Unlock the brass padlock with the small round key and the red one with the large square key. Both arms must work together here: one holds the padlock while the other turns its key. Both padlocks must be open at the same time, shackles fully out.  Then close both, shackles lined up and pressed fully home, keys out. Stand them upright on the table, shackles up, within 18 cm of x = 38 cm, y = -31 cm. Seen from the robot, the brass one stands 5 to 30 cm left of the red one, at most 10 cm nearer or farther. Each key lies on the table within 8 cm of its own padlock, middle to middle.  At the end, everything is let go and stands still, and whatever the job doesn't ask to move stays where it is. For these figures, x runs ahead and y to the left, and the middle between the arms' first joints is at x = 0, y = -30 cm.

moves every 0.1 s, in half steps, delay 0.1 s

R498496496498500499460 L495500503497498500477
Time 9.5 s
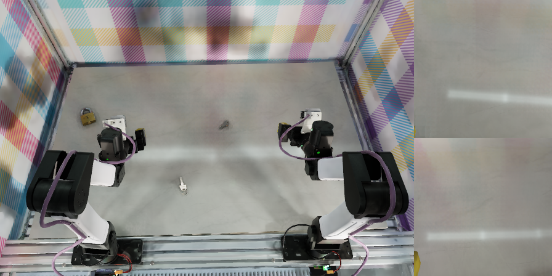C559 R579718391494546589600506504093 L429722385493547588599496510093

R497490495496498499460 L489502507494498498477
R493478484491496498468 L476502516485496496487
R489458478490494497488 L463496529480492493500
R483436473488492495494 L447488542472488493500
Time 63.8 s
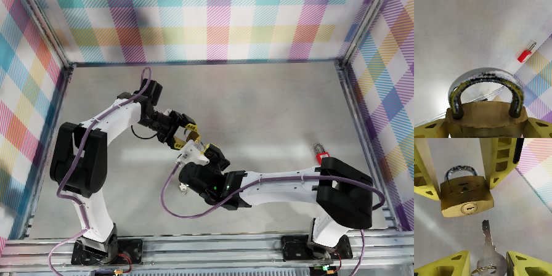C559 R500699356488542590565435539023 L489706369579561494552438559048

L501492506
L499492504
L499494504
L500496503
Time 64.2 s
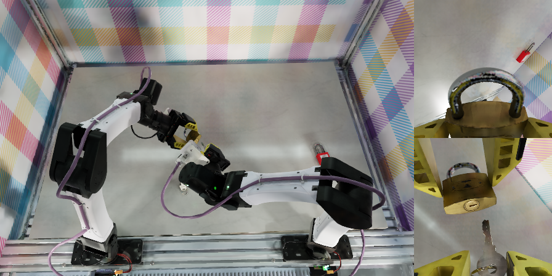C559 R500699356488542590565435539023 L489705370579561495552437558048

hold
hold
hold
R493504502
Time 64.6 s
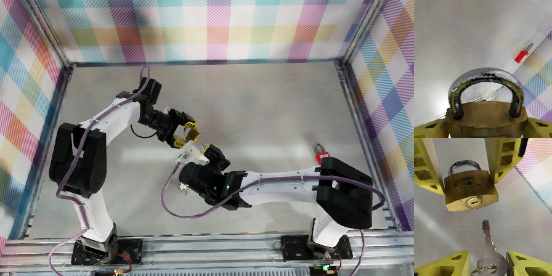C559 R500699356488542590565434539023 L489705370579561495551437558048

R488506505497500500490
R484508507
R482508509
R478508513
R474502515
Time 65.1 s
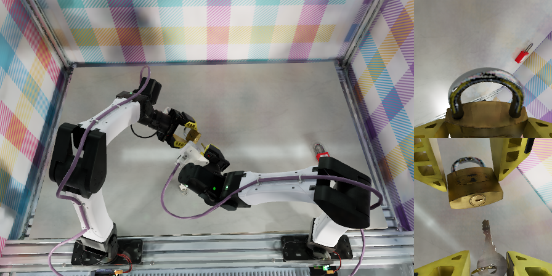C559 R500701356489542590564433539023 L489705370579561495551437558048

R473498514
R476494514498500506490
R480494512498500506490
R481494510498500506490
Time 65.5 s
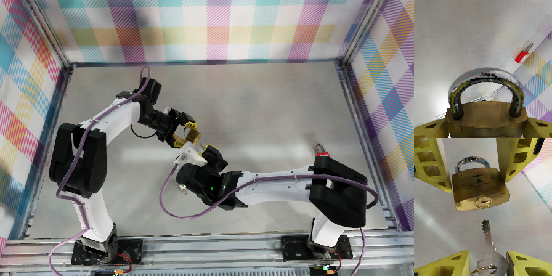C559 R499701356489542590563433539023 L489705370579561495551437558048

R482496509498500506490
R484498510498500506490
R486498507
R492500504
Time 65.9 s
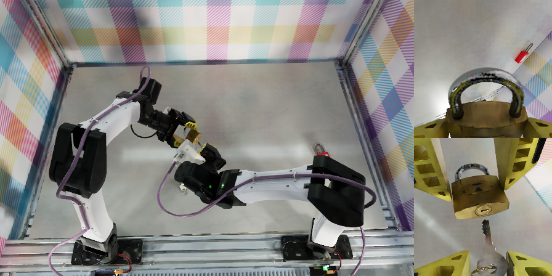C559 R497701357489542590564434539023 L489705370579561495551437558048

R493500502
R496500499
R497500500
hold
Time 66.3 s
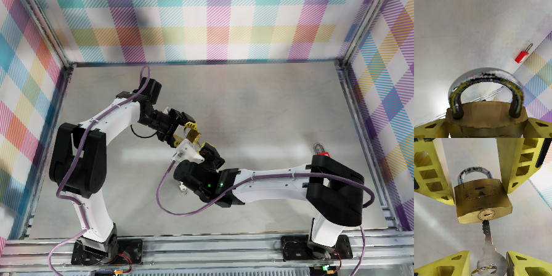C559 R496701358488543589564435540023 L489705370579561495551437558048

hold
R501498506
R499498510500502500490
R497500513
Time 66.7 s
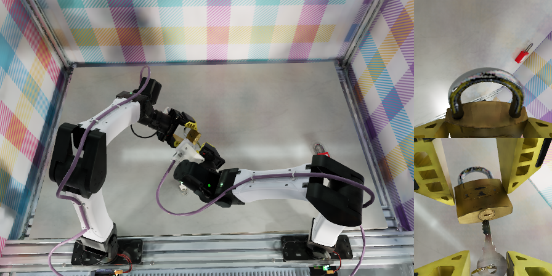C559 R497701358488543589565435540023 L489705370579561495551437558048

R495500512
R496502507
R495502506
R495502506
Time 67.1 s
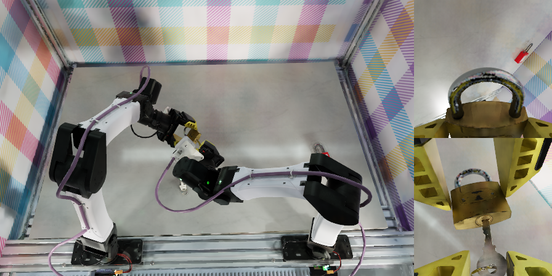C559 R496701359489543589565435539023 L489705370579561496551437558048

R496500505
R496500502
R496500502
R496500502
R496500502
R496500502
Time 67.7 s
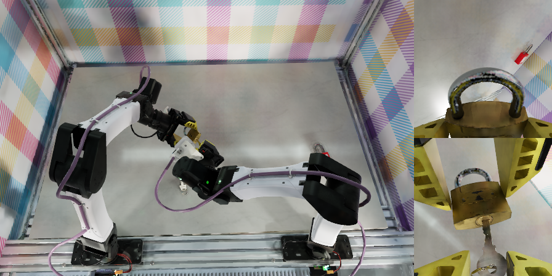C559 R496701360489543589565435539023 L489705370579561496552437558048

hold
hold
hold
hold
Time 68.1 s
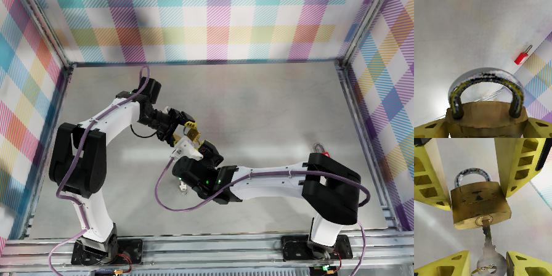C559 R496701360489543590564434539023 L489705371579561496551437558048

hold
R499502502
R499504504502498501490
R502504504
R505506504
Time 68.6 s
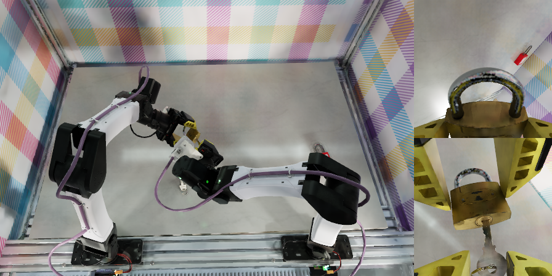C559 R496701360489543590564434540023 L488705371579561497551437558048

R506508502 L504500495
R507510501 L504500495
R506510499 L504500495
R504508498 L504500495
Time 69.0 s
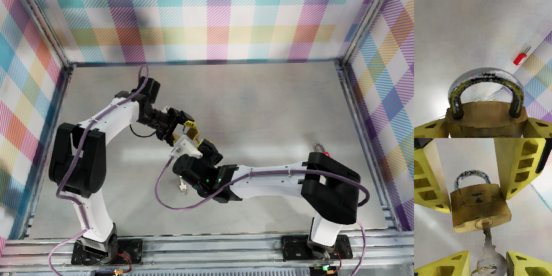C559 R495701361488543590564435540023 L488705371579561497551436558048

R503506500 L504500495
R503506500 L504500495
R503506500 L504500495
R503506500 L504500495
R503506500 L503500497
R503506500 L503502497
R503506500 L503500497
R503506500 L503500497
R503506500 L503500497
R503504500 L503500497
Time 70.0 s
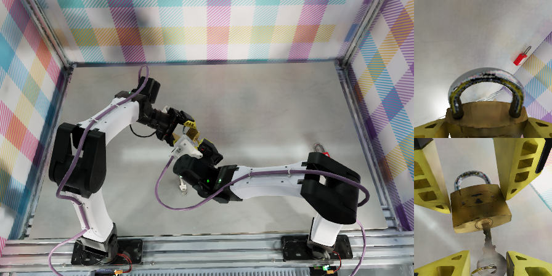C559 R495701361488542590565435540023 L488705371579561497551436558048

R503504500 L503500497
R503504500 L503500497
R503504500 L503500497
R503504500 L503500497
R503504500 L503500497
R503504500 L503500497
R503504500 L503500497
R506498499503500497490 L503500497
R507494501505498497490
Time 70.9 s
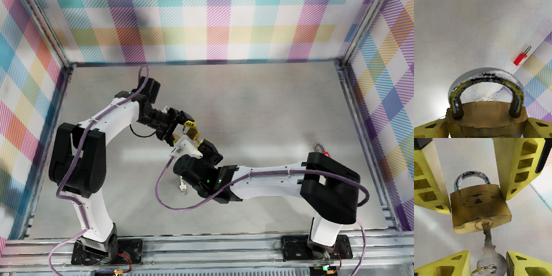C559 R495701361488542590565435539023 L488705371579561497551436558048

R506494505505498497490
R501496508
R499496510 L501500496
R498496514500498497490 L501500496
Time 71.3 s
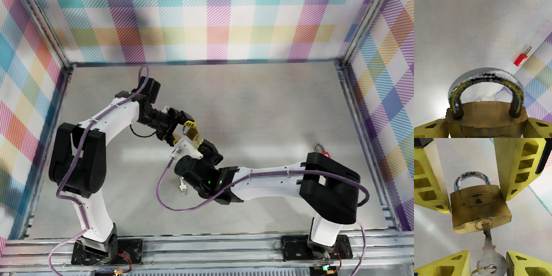C559 R495701361487541590564434539023 L488705371579561497551436558048

R497496516497496497490 L501500496
R494498516493492496490 L501500496
R496496515493492499490 L501500493
R495496512493494499490 L501500490
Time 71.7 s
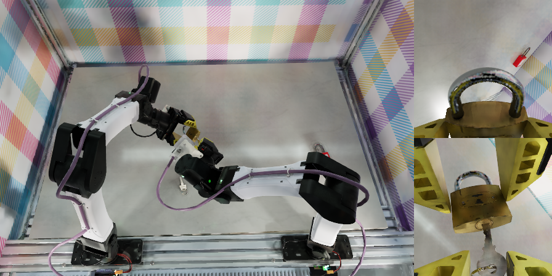C559 R495701362487541590563433539023 L488705372579561499551435557048

R495496509494494498490 L502500488493502499490
R495494509496496499490 L503498487493502496490
R495494509496496499490 L502498488493502496490
R496494507496496499490 L503498487493502496490
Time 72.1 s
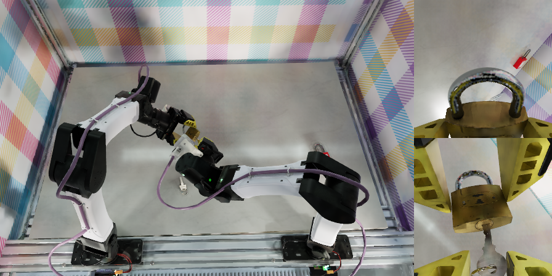C559 R495702363486541590562433540023 L488705372579562499551436557048

R496494507 L503498487493502496490
R496494507 L503498487493502496490
R496494507 L503498487493502496490
R496494507 L503498487493502496490
R496494507 L503498487493502496490
R496494507 L503498487493502496490
R496494507 L503498487493502496490
R499496504499496504490 L503498487494502498490
R500496503505496507490 L503498487493502496490
R501498498508496509490 L503498487493502496490
R504496495511498512490 L503498487493502496490
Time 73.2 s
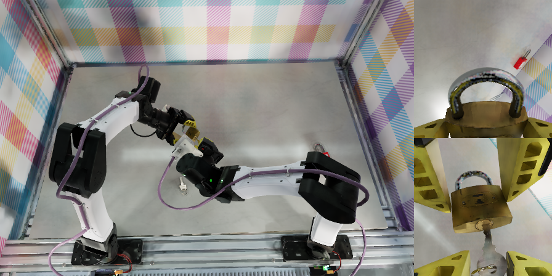C559 R495702363485540591563433540023 L488705372578562499552436557048

R506496492512498510490 L503496487493502496490
R507496488514498509490 L503496487493502496490
R504496493509498505490 L502496488493502496490
R500496500507498501490 L501496490495502496490
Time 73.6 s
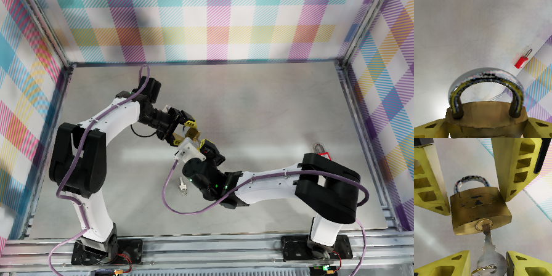C559 R496703362481533592567436537023 L489705372578562498552436557048

R496496507 L499496494
R494498510500498497490 L499498494
R493498512494494495490 L499498494
R493496512489492491490 L501498493
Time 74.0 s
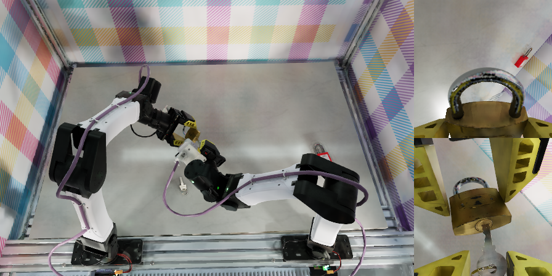C559 R496703362481531593567435536023 L489705372578562498552436557048

R494496513489492491490 L501498493
R493496512489492491490 L501498493
R494496510491492492490 L502498491
R495496509492492494490 L503498490
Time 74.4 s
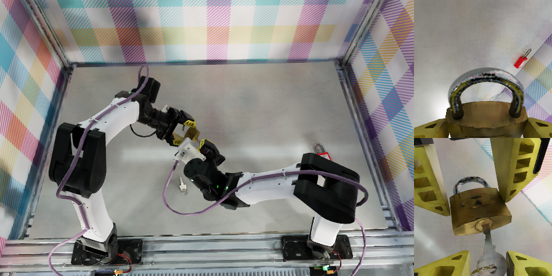C559 R495702362481532593567435537023 L488705372579562499552436557048

R495496509492492494490 L503498490494502498490
R495496509492494494490 L503498490494502498490
R495496509492494494490 L503498490
R496496507492494494490 L503498490
R495496509492494494490 L503498490
R496496507492494494490 L503498490
R496496507492494494490 L503498490
R496496507492494494490 L503498490
R496496507492494494490 L503496490
R498496499492496494490 L503496490
R502496491492498494490 L503496490
R503494484491500495490 L503496490
R504496485492502494490 L503496490
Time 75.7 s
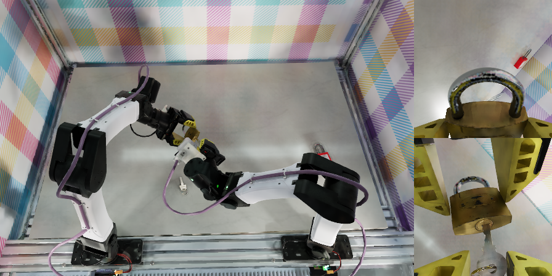C559 R495703362480533592566435537023 L488705372578562498552436557048

R502496491492502494490 L504496493
R498498499494500495490 L504496495
R496498505495500493490 L504494498
R495500506495498493490 L504494498
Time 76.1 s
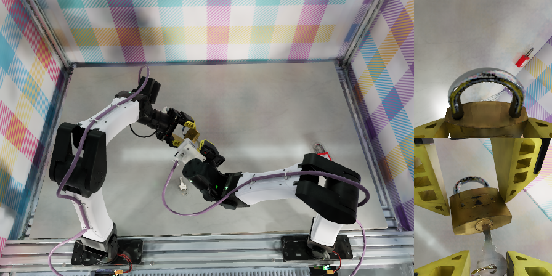C559 R495703362481534592566436538023 L488705371578562497552438558048

R494498510491496492490 L504496498
R493498512488494490490 L504496498
R493498512488494490490 L504496498
R492500509489494491490 L504498495
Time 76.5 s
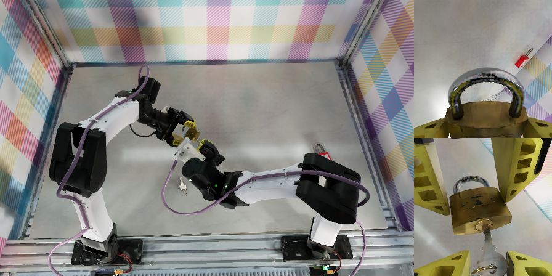C559 R495702362482535592566435538023 L488705372578562497552437558048

R492502506490494494490 L504500493
R492502506491492495490 L504500493
R492502506491492495490 L504500493
R492502506491492495490 L504500493
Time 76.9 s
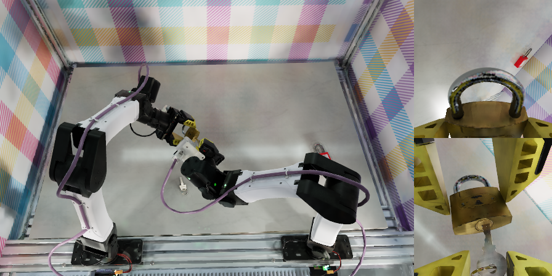C559 R495702362482535592565434538023 L488705372578562498552437558048

R492502506491492495490 L504500493
R492502506491492495490 L504500493
R492502506491492495490 L504500493
R492502506491492495490 L504500493
R492502506491492495490 L504500493
R493502505491494495490 L504500493
R493502505491492495490 L504500493
R497500500491492495490 L504500493
R502498494491494495490 L504500493
R506496487491494495490 L504500493
R511494481491494495490 L504500493
R513496482491494495490 L504500493
R514498477491494495490 L501504493
R515498476493494496490 L498506496
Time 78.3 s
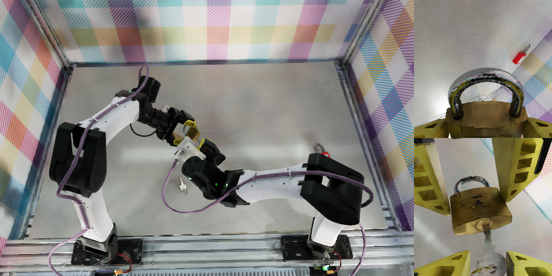C559 R496701362482536591565434539023 L489704371580560496551436558048

R515498476493494496490 L496506499
R516498474493494496490 L495508503
R516498474492496494490 L492508506
R517498473492496494490 L491508508505496504490
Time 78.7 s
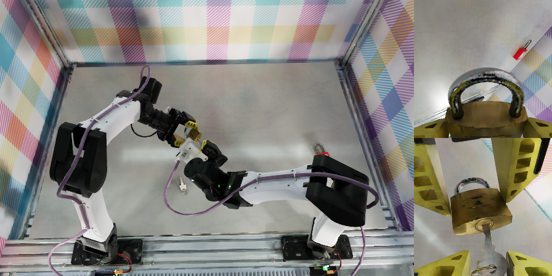C559 R497701360481537591565435540023 L490704370580559494551437559048

R516498477494496492490 L491508511506496505490
R515500479495496493490 L490510512506496505490
R515500482495498493490 L488510514506496505490
R517500483496498492490 L488508514506496505490
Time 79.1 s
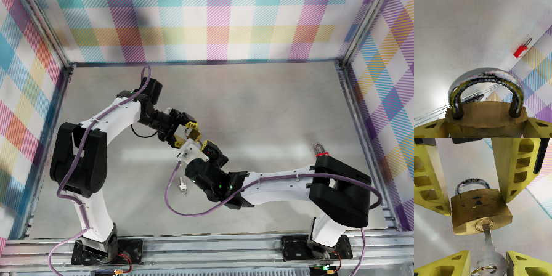C559 R497701359480537590565436541023 L490704369581559493551437559048

R517498486496498492490 L490506515508496506490
R517498486496500492490 L490506515509496505490
R516498487496500492490 L490506515508496506490
R515498489498500493490 L490506515508496506490
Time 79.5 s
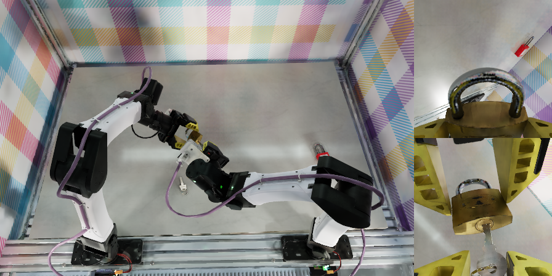C559 R498701358479539590565437543023 L491704368581558492551438560048

R511498493499502494490 L487504518508496506490
R509498495499502494490 L486504520508494506490
R508500496 L486506520509494508490
R507498498 L486506520508494506490
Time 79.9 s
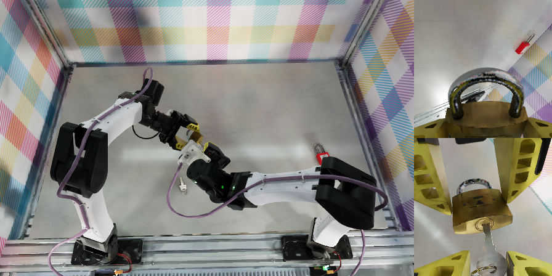C559 R498701358479540589564437544023 L491704367581558491551438559048

R506498499 L486504520508494506490
R506498499 L486504520508494506490
R506498499 L485504521508494506490
R506498499 L486504520508494506490
R506498499 L486504520508494506490
R504498501 L485504521508494506490
R504498501 L485504521508494506490
R504498501 L485504521508494506490
R504498501 L486504520508494506490
R502496504499506494490 L488504521508494506490
R499496507498512493490 L488504521509494505490
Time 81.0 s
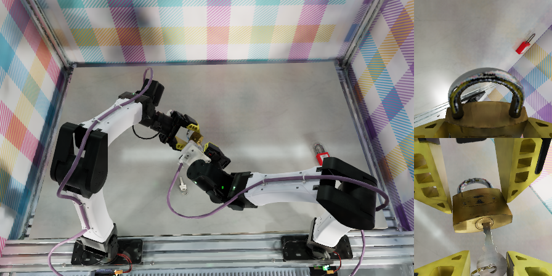C559 R498701357479540589563436544023 L491704367581558491551438559048

R495494512495516491490 L486502520509494505490
R493496515495518491490 L488504521508494506490
R492498516495520491490 L486506520506494505490
R492500519495520493490 L489506517505496504490
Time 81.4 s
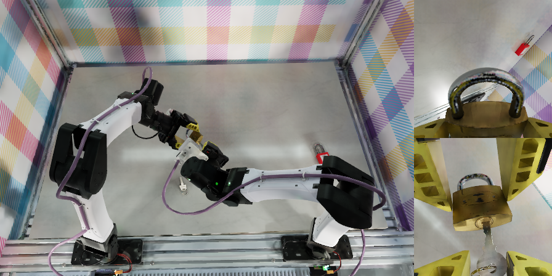C559 R498700358484545588562435545023 L490704368580560493552438559048

R488500521497516497490 L501500506
R480502525499512504490 L523492482495508493490
R477504525501508506490 L528490476493510489490
R474502528501504508490 L525490476492510491490
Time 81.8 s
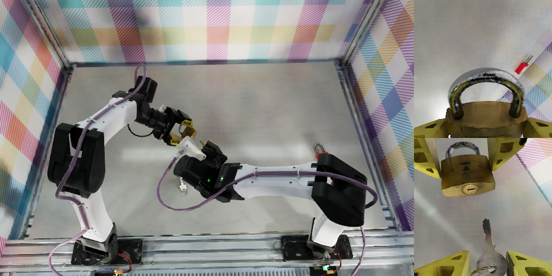C559 R499700358492549587560432543023 L486706373577564500552438558048

R471498528499500510490 L518490481492506491490
R469494528497496510490 L512494486494504492490
R469494528495496512490 L506496490494502495490
R467494524497496513490 L504500493
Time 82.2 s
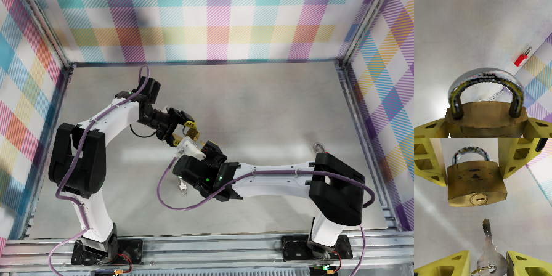C559 R499701359493550587558432544023 L489705371579561497551436558048

R465494520498496514490 L501502496
R466494519500498513490 L500504497
R466492519500498513490
R469494518500498513490
